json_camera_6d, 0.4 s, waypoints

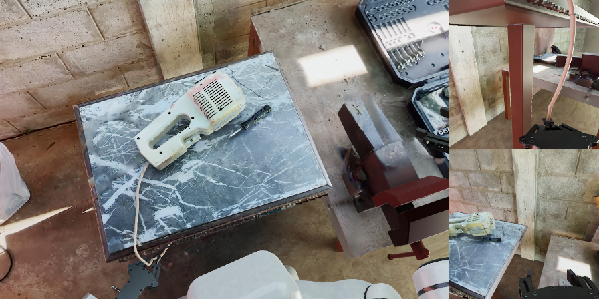R 383 -47 683, -52 -40 75, 77 -60 22, 62. L -174 279 965, 49 -64 60, 85 49 -18, 5. Camera 810, 0 -32 -95
{"right": {"position": [0.383, -0.047, 0.683], "rotation": [-0.361, -0.696, -0.620, 0.772, -0.596, 0.221], "gripper": 0.062}, "left": {"position": [-0.174, 0.279, 0.965], "rotation": [0.183, -0.593, -0.784, 0.851, 0.495, -0.175], "gripper": 0.005}}

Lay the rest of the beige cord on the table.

{"right": {"position": [0.365, -0.025, 0.693], "rotation": [-0.361, -0.696, -0.620, 0.772, -0.596, 0.221], "gripper": 0.056}, "left": {"position": [-0.171, 0.285, 0.937], "rotation": [0.188, -0.593, -0.783, 0.854, 0.492, -0.168], "gripper": 0.000}}
